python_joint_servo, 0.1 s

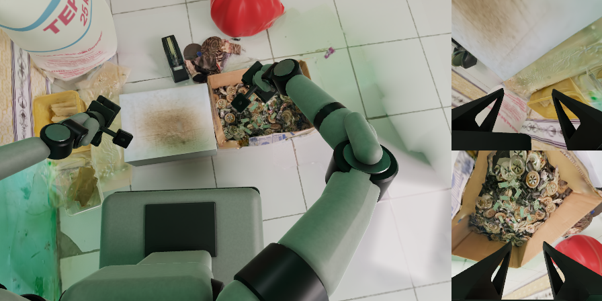R joints -62 42 -79 -70 -28 -14 -48, 494 -255 183, 15 -4 -99, 73 68 9, 55. L joints -61 57 -92 -103 -29 20 -37, 418 222 173, 34 5 -94, -77 58 -25, 89. Camera 154 -117 985, 18 -3 -98, -5 -100 2
right.servo_j([-1.076, 0.725, -1.373, -1.222, -0.490, -0.248, -0.846])
right.gripper.move(0.055)
left.servo_j([-1.065, 0.990, -1.611, -1.789, -0.504, 0.354, -0.638])
left.gripper.move(0.089)

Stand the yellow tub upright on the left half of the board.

right.gripper.move(0.056)
left.servo_j([-1.107, 0.892, -1.697, -1.569, -0.651, 0.135, -0.523])
